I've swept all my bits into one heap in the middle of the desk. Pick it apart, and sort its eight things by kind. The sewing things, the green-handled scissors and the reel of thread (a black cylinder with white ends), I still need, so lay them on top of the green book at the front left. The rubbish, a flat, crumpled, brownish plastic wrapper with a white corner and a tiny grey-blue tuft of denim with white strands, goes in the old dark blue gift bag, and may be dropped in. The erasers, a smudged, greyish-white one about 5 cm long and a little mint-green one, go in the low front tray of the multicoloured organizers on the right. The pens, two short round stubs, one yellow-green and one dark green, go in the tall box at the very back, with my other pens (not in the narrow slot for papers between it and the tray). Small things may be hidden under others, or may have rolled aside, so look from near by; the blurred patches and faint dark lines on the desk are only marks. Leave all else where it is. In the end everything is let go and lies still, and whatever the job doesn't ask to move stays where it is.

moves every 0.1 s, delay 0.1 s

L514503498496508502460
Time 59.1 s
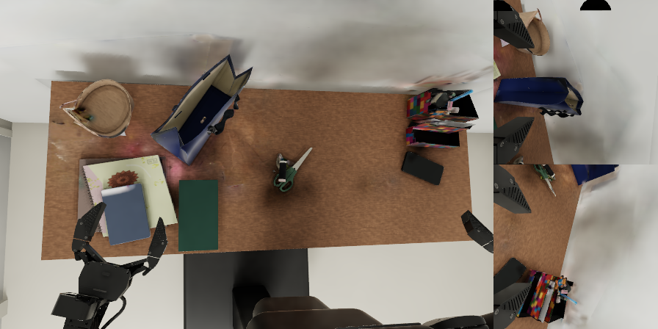C580 R663648247469558576593501537108e647661150 L469649245527526593596502471106e467617106

L529505496492516503460
L547509495487523506460e448464518
L559513495484528509460e433460532
L564517496483525512462
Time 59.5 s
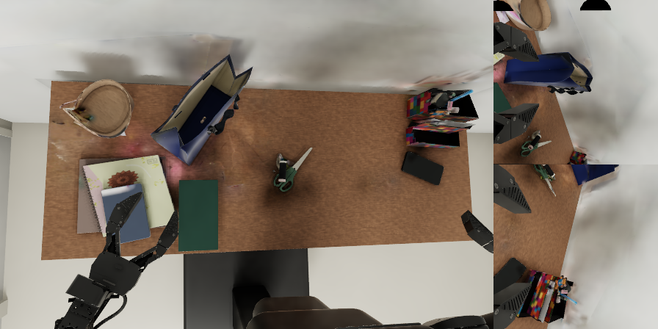C580 R663648247469558576593501537108e647661150 L488654244551546572581501442057e448609118

L562518499484519514473
L564519501485513515484
L562520504486508516494
L562522506485502515500
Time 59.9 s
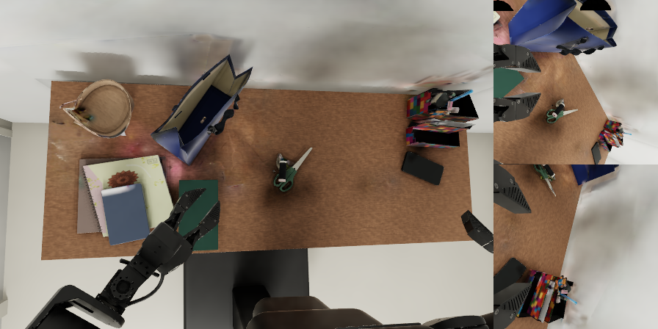C580 R663648247469558576593501537108e647661150 L511661245550568553573499432036e426605148

L561525511484496516500e489518686
L564533514480487516500e528532694
L571540515476481518500e566539691
L575548515471473519500e596539673
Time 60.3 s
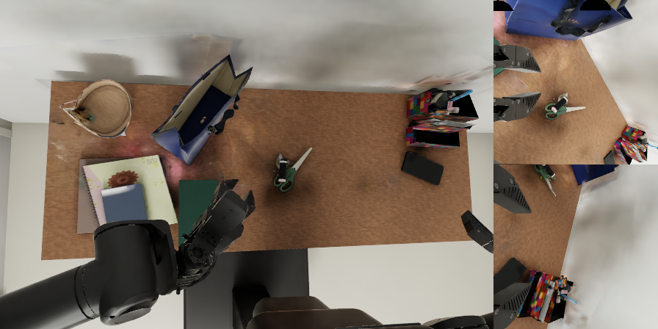C580 R663648247469558576593501537108e647661150 L528668252535581546581498442036e427610200

L575555514468467519500e618533646
L568555513469466517500e618523606
L558548513473468513500e602513566
L537528513484479506500
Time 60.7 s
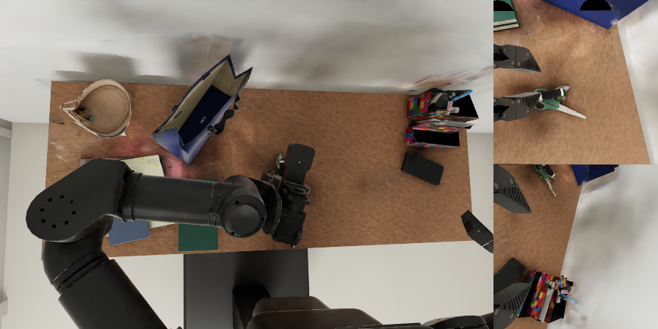C580 R663648247469558576593501537108e647661150 L555686258504598517599499483036e457619241

L518515513492487502500
L509508506496494500500e513493506
L503502501e504490503
L498499502
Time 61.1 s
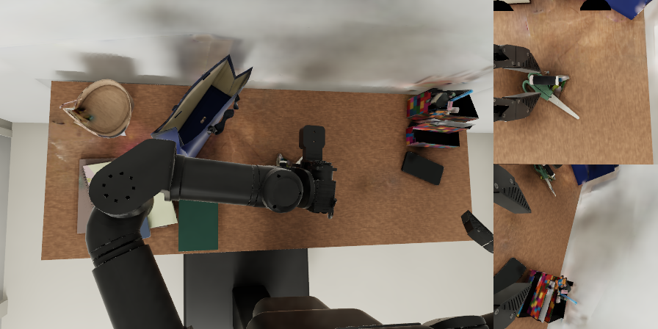C580 R663648247469558576593501537108e647661150 L560690261501599510600499495036e470619247

hold
hold
L499510501500501501500
L498521502
L498529501500501500500e503495502
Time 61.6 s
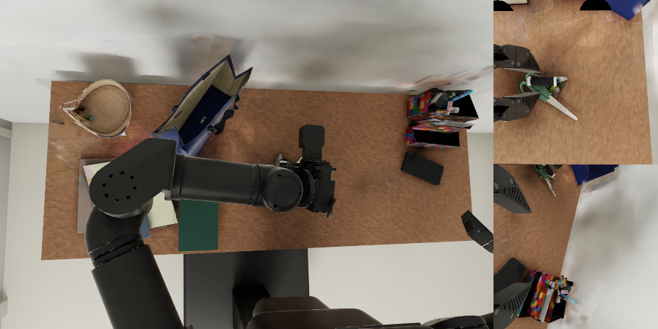C580 R663648247469558576593501537108e647661150 L560693262501599511600500494036e470618247

L498532500e505493503
L496522503
L498515503
L500507501
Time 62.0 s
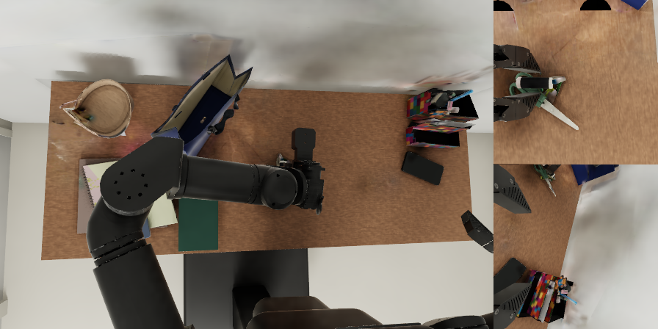C580 R663648247469558576593501537108e647661150 L559703263501599511600500493036e471617247

L500504499e503495502
L500502499500501500464e502494502
L499500501500501501464
L500500500500500500474
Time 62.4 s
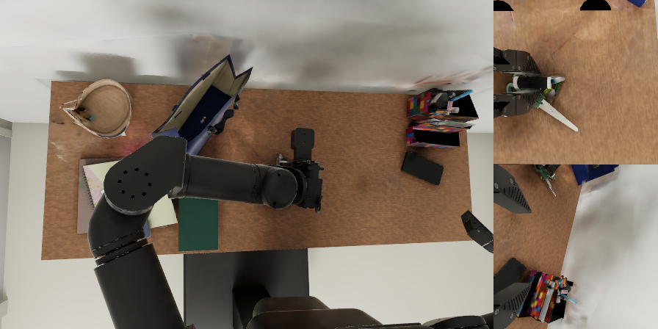C580 R663648247469558576593501537108e647661150 L559704262501599510600500492020e472617248

L501500500500500500481
L500500500500500500481
L500500500500500500481
L500488500
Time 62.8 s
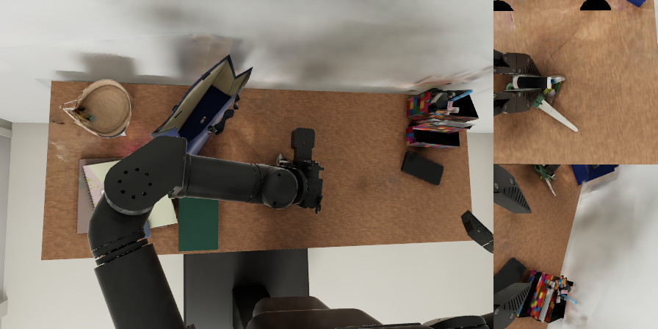C580 R663648247469558576593501537108e647661150 L559704262501599511600500493020e472616248

L500475499
L495464499
L488460496
L477464490e474471492
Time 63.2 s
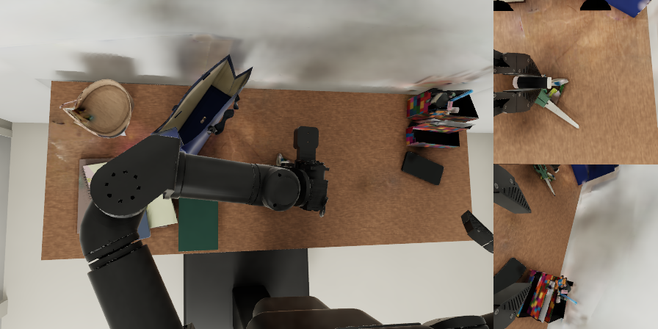C580 R663648247469558576593501537108e647661150 L556692260500600510600501493020e467611247

L469468486e467471487
L471477488
L479485490
L490492494
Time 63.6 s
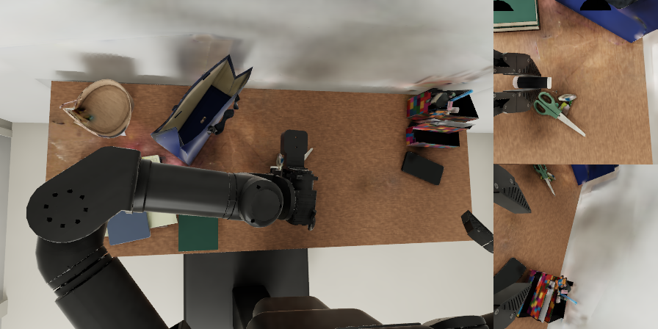C580 R663648247469558576593501537108e647661150 L545682255501599510600500493020e458603243

L498496499
hold
hold
hold
R489504504498495499460 L495499499
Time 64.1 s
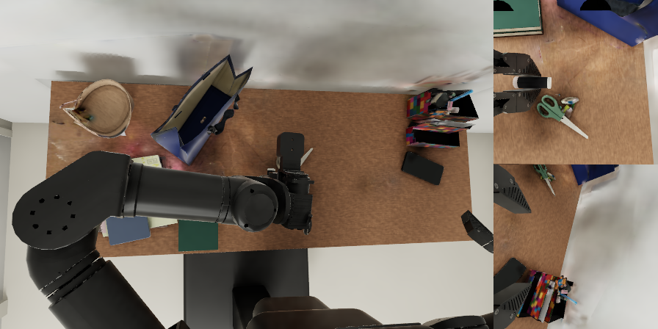C580 R663648247469558576593501537108e648661150 L545682255501599510600500493020e455603241

R478508507497490498460 L489500498
R460514513494482497460 L480501495500498500490
R447519518492477496460e528480503 L474502493
R439522520492473494460e535475509 L466503490500498500490e470492477
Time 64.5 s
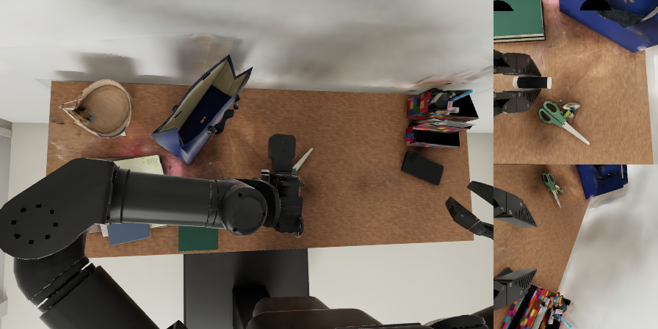C580 R648652253455564563582501557061e654657153 L537682253501599511600500494020e448602236

R439524518492472492470 L460503488500498500490e466491471
R439525518493475492483 L457503488500497501490
R438523519493477492494 L458503488
R437523517493484491500 L460503487500498500490
